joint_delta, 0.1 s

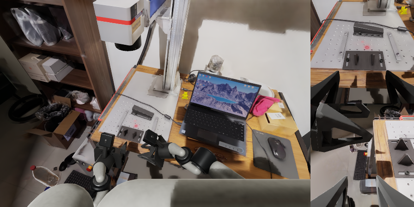R joints 14 36 -41 -123 -10 21 -34, 351 100 109, 21 84 -50, 97 -24 0, 39. L joints 55 41 11 -141 17 7 -3, 380 200 126, 91 -21 -35, -24 -97 -3, 63. Torso joints 720. Base. Camera 66 60 692, 69 -2 -73, 0 -100 2

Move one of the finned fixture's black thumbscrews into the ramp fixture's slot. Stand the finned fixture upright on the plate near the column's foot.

R500500500500500500500501 L500500500500500500500501 B510499499
